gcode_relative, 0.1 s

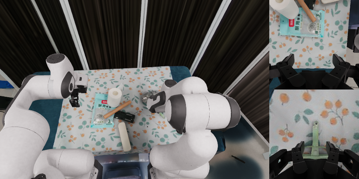R 390 -261 70, 1 -1 -100, -59 81 -1, 50. L 335 252 315, 2 -1 -100, -100 -3 -2, 85. Camera -121 -33 1104, 55 -3 -83, -1 -100 3

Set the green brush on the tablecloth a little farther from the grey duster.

T1 G91 G1 X-0.6 Y0.2 Z-6.0 A0.0 B0.0 C0.0 S50.0
